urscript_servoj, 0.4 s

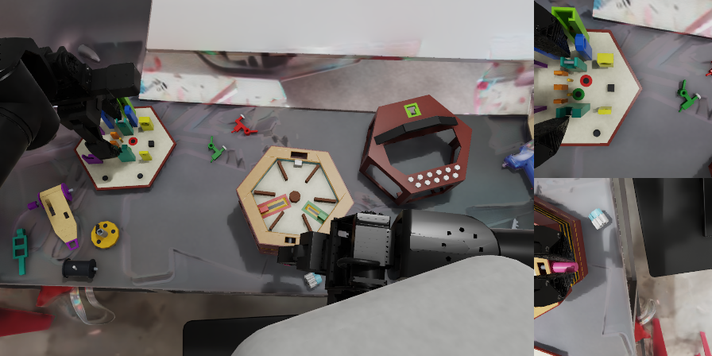R joints -48 -44 88 -126 47 4 65, 261 11 115, 10 35 -93, 15 92 36, 13. L joints -63 40 -78 -50 0 8 -68, 532 341 69, -2 -17 -98, -100 -2 3, 73. Camera 151 56 914, 31 -2 -95, -5 -100 0
servoj([-0.8370, -0.7703, 1.5360, -2.2066, 0.8262, 0.0668, 1.1371]) # right
rq_move(219) # right
servoj([-1.0970, 0.7009, -1.3618, -0.8684, 0.0017, 0.1364, -1.1796]) # left
rq_move(54) # left

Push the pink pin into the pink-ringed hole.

servoj([-0.8240, -0.7723, 1.5449, -2.2277, 0.8443, 0.0821, 1.1436]) # right
rq_move(255) # right
rq_move(169) # left
